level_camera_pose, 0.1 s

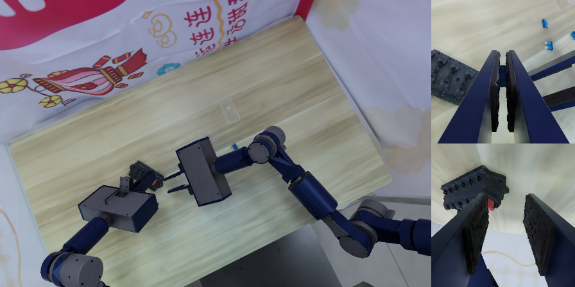R -115 808 14, -70 68 -21, 39 12 -91, 28. L -167 777 32, 37 74 56, 92 -36 -14, 4. Camera 868, 1 99 16, 100 -1 0
R471702254430568479539512409028 L458694258537574556592464486004

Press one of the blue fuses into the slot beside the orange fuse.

R467705251430568479557535426000 L454696258535576555590489457000
